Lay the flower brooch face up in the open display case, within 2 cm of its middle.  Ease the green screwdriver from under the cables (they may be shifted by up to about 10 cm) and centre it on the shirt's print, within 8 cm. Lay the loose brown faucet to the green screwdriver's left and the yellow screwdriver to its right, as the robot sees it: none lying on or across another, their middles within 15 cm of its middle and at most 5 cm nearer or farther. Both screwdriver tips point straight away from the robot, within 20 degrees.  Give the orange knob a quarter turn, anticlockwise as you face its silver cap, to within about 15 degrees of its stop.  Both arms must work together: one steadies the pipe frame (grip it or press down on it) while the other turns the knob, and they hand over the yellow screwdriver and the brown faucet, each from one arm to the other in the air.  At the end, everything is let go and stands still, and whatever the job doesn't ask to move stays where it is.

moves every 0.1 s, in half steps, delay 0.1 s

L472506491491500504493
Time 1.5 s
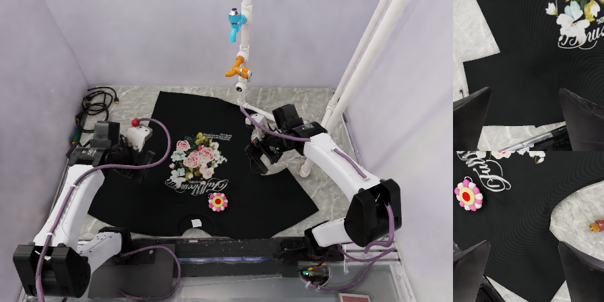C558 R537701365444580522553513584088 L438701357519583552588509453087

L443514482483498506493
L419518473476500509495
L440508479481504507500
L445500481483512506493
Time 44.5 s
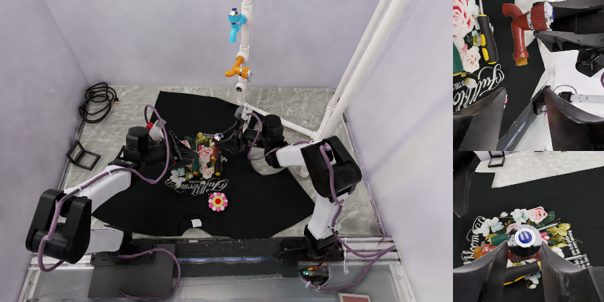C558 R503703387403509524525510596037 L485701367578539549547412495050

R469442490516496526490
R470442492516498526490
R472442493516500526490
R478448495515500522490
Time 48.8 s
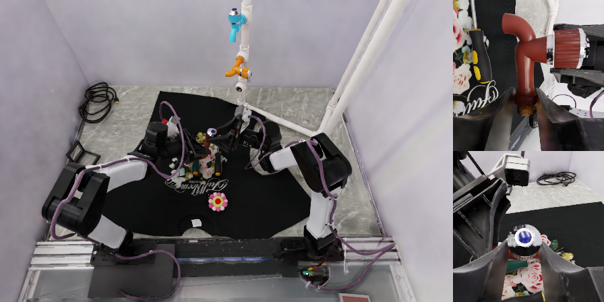C558 R497695386403491523522506597037 L496706375576542550547412501027

R498504496497500499526 L504486514
R497504495497498499526 L503486512
R497504493497498499524 L502488508
R501504497 L498496501
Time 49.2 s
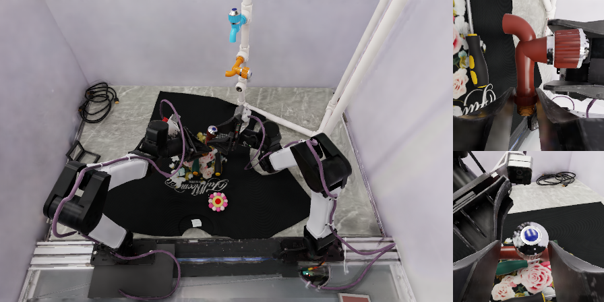C558 R497695386403491523523506597061 L496704377576540551546411500027

R502506499 L498502496
R502504499 L498502496
R502504499 L498502496
R529490496503500501500 L498502496
R555476490507500501500 L498502496
R557472489508498503500 L498502496
R569478483508498503500 L497502497
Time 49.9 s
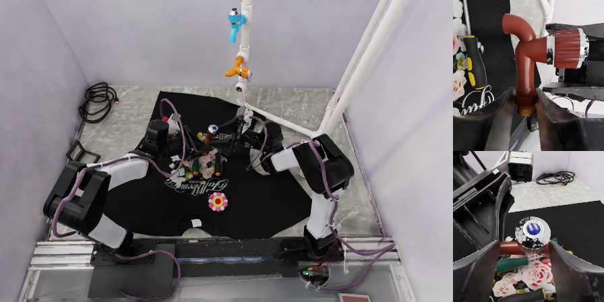C558 R500694385403491523523505597062 L497704377576539552546411500027

R574490483507498501500 L496504495
R569506481 L497506495
R575500492 L475506498502500514490
R579492499505502502500 L454508501507500530490
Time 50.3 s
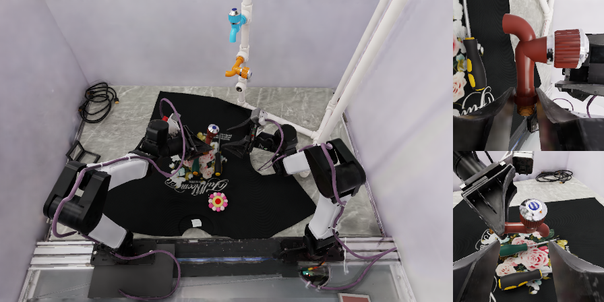C558 R511693383403491523523504597062 L497703377576539552546411499027

R571492500 L451508503506498532490
R540480525503504503507 L444504508508498536490
R503468549502506504507 L443504511509498538490
R480462571500508504505 L440510508508498541490
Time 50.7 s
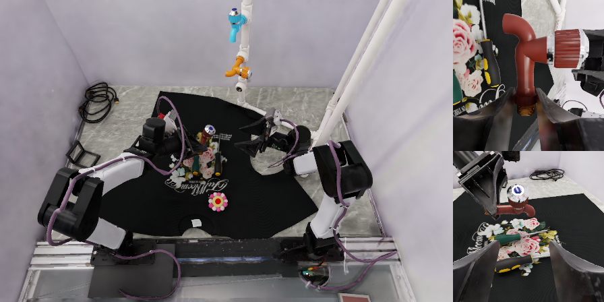C558 R521692385404490525525502597066 L491704377571546554557418494027

R478470590495512504500 L437512507506498541490
R480492600488516503500 L436512505507498543490
R485510606483518501500 L436512505507496543490
R495520608480518500506 L437516503504498542490
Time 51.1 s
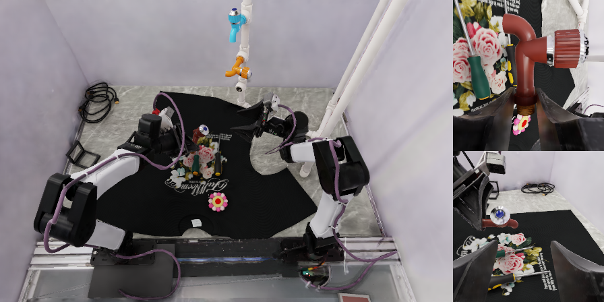C558 R517683395405486526527496596068 L484705379561555557571430491027

R503522611483516501506 L439520502504498542490
R510526612485516500500 L439522502501498541490
R522534613483516501500 L441524501502498543490
R532540613483516501500 L441522501501496541490
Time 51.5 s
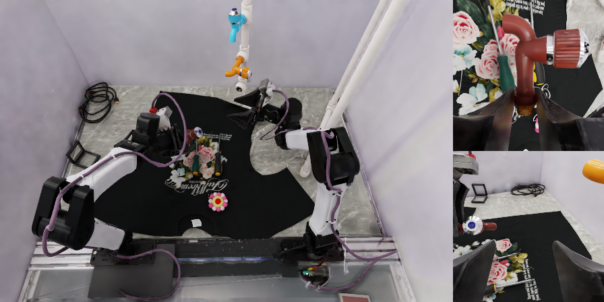C558 R515683409405487530530499595073 L477708379550563559583445489027

R539540612485514500500 L440518504504496542490
R540522605485512500500 L435518503505498544490
R536504598487510500500 L429518504507498548490
R528498571487506501500 L442512503505498540490
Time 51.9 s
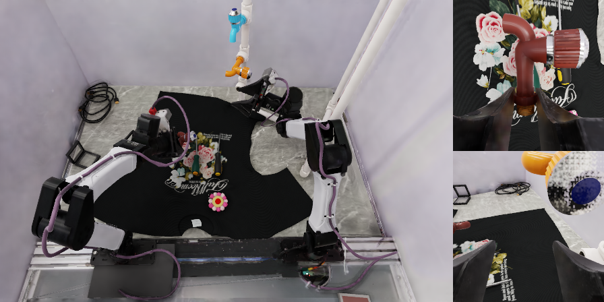C558 R519684425407487535535501593073 L470712379537570561592462487027

R520484544489504501500 L435516503505498544490
R513484523487502500500 L430520501505498548490
R509498515485502500500 L430532501505498548490
R509496514489502501500 L436542499504498542490
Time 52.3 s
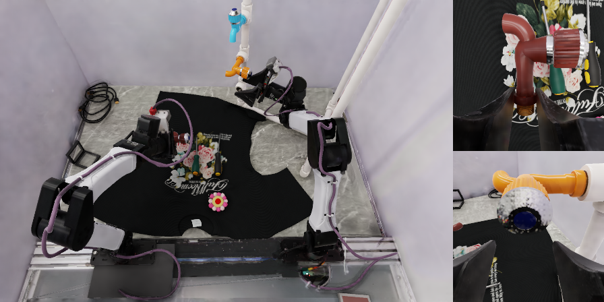C558 R522680431408487537537502593073 L462713380524573564597481485027

R510496511494502501500 L445548495501496535490
R510496511 L455546494499496527490
R510494511 L471540498499496518490
R510494511 L479538503499496512490
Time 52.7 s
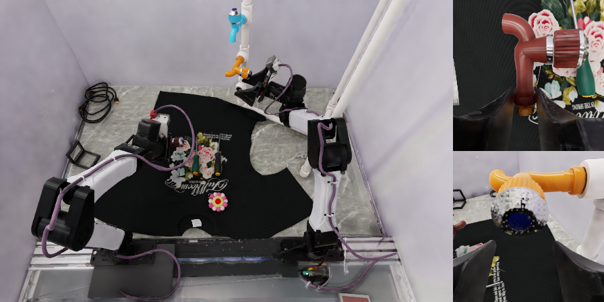C558 R522680431408489537537505593073 L456718380513574566599496485027

R508496507 L484542499497498508490
R505500506 L488544497494498507490
R504504505 L489544494494498505490
R504502505 L489542494494496505490
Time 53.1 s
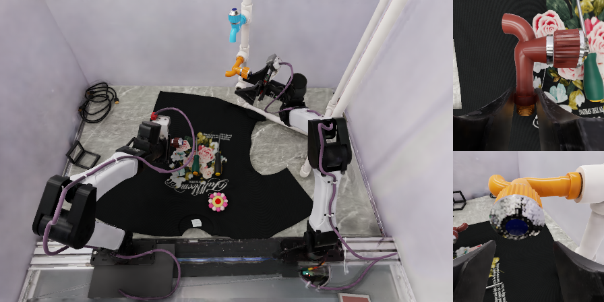C558 R522679432408488537537505593073 L455720381512573567599498485027

R502504504 L489542494494496505490
L489536494494496505490
L489532494493496503490
L490526493493496503490
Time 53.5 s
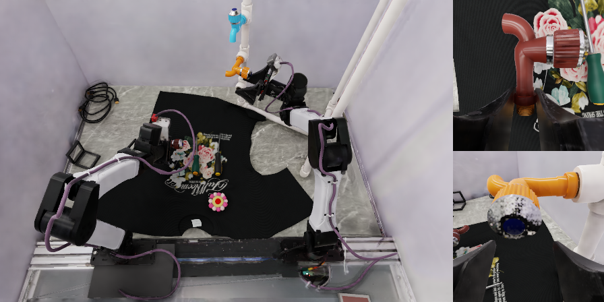C558 R522679432408488537537505593073 L455722381511573568599499485027

L490526492493496503490
L489528490491498504490
L489528490491496504490
L490526489491498504490
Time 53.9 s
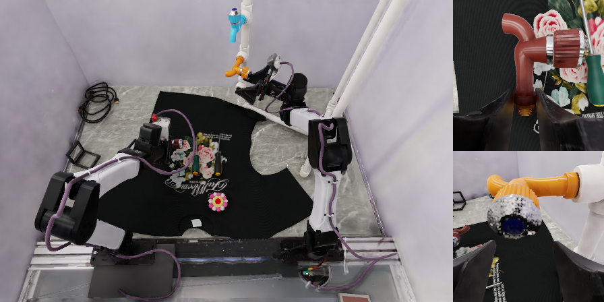C558 R522679432408488537537505593073 L455723381511573568599499485027

L493518490495498503490
L496506495
hold
hold
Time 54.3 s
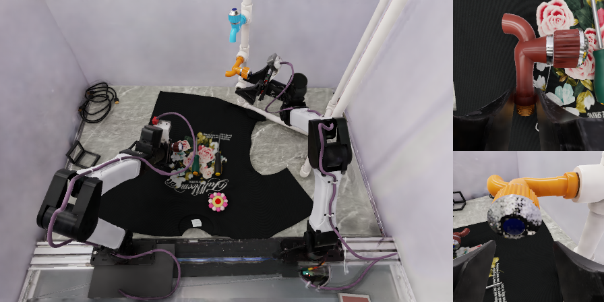C558 R522679432408488537537505593073 L454726380510575565599500486027

hold
hold
hold
hold
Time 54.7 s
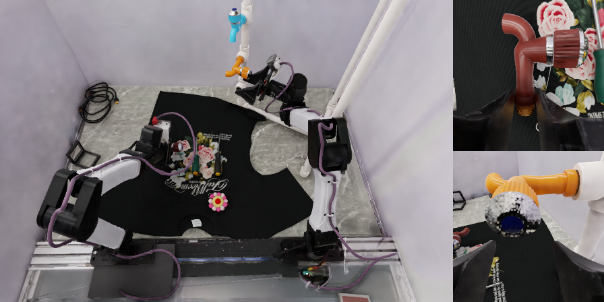C558 R522679432408489537537506593073 L454726380510575565599500486027

hold
L500514504
L501530506
L500542509
L500550509
L500540509
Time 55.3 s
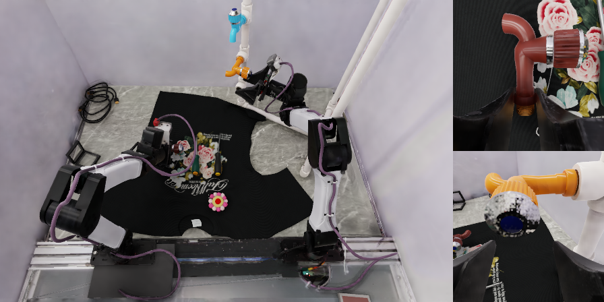C558 R522679432408489538537506593073 L454730380509576564599500486027

L501526513
L503514512505500497490
L502508510
L501506506504500498525
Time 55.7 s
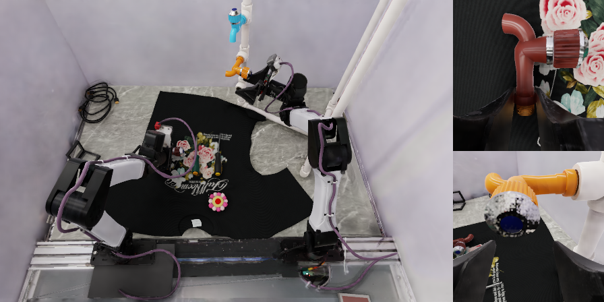C558 R522679432408489538537506593073 L454734381509576564599500486027

L499506503502500499525
L500508500502500499524
L498510496
L497512495
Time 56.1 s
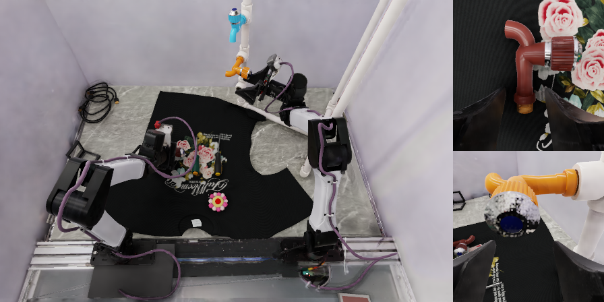C558 R522679432408489538537506593073 L455734382510574566599500486051

L497512495
L497508495
L500464496502500499500
L501420497510500498500
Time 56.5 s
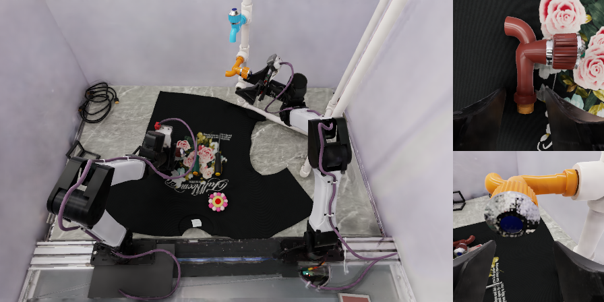C558 R522679432408489538537506593073 L454735382509575566599500486051

L508376483511502495500
L518340476515502493500
L534358460507504492505
L547400439497504495505
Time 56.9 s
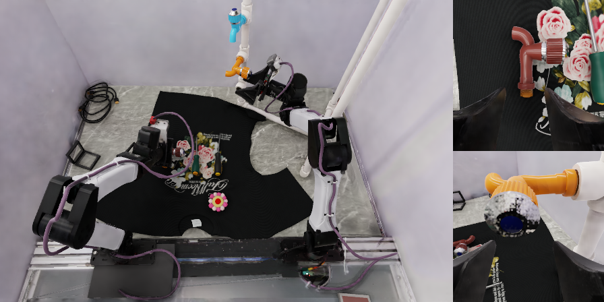C558 R522679432408489538537506593073 L455719380511569571599498486051

L552448421486504498500
L555484415481504502508
L559490422484502503507
L564490429487502501505
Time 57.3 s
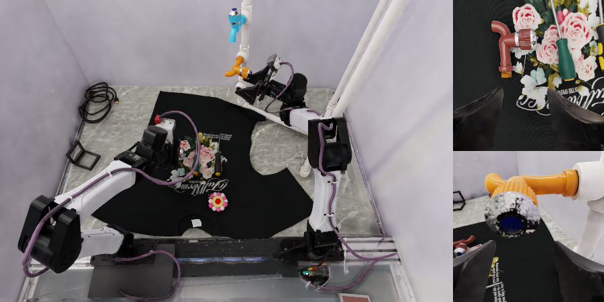C558 R522679432408489538537506593073 L464712371515572568598497481059

L546484448494500501500
L546482452496498500507
L550482451496498500507
L564482444496502502506
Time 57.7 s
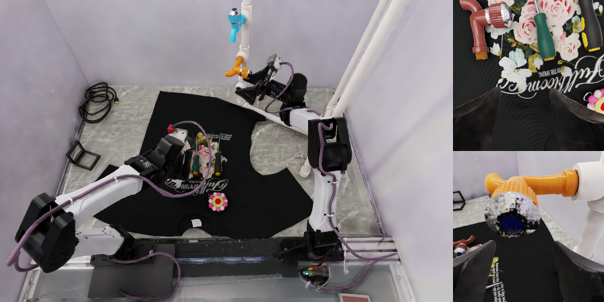C558 R522679432408489538537506593073 L472714361517576563597497478065

L551482457
L548490456495500503508
L547494454494498505507
L562494443492502506505
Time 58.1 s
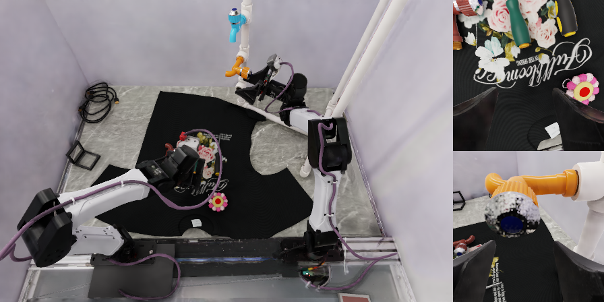C558 R522679432408489538537506593073 L481714354519577561597497474073

L550490455494502505500
L546492457495498504507
L545492455496498506507
L558494444494500507506
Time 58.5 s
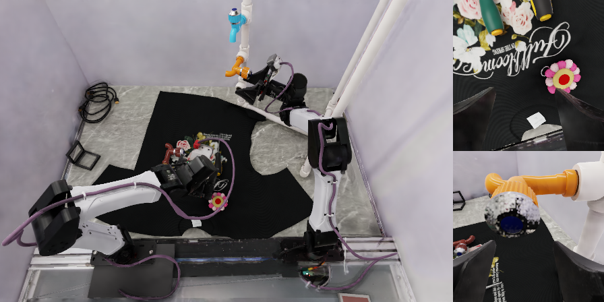C558 R522679432408489538537506593073 L491715347520580557596498471079

L547492454496502506500
L538498467498498505505
L529504478500498504505
L534506478
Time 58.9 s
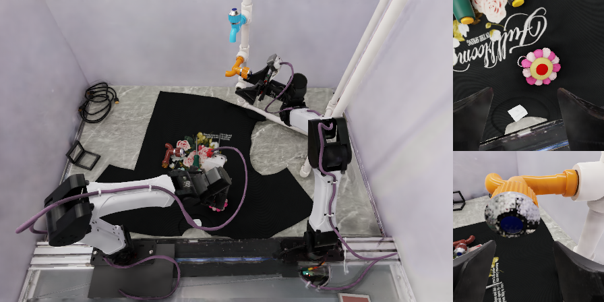C558 R522679432408489538537506593073 L499716340520582554595499468084

L537506476499502503500
L528496485
L521494497
L515496504
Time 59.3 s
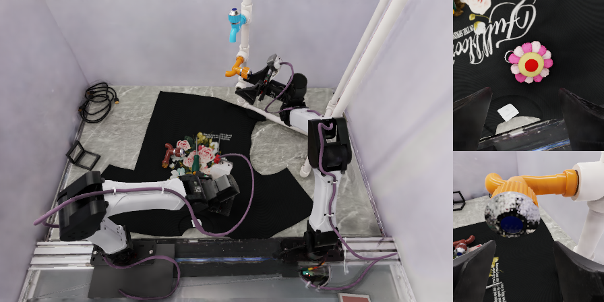C558 R522679432408489538537506593073 L503720337518583552594500467086

L514500507
L511504506
L507508506
L503510505
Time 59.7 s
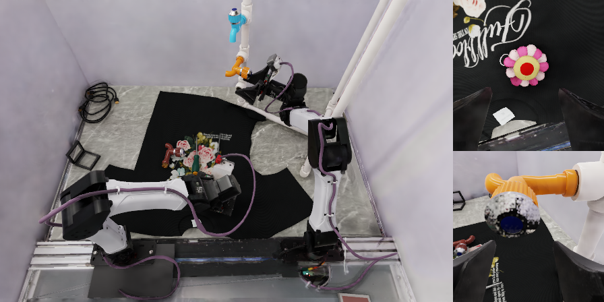C558 R522679432408489538537506593073 L505721337519583553594499467086

L500514504
L496512502
L496508500
L493502499
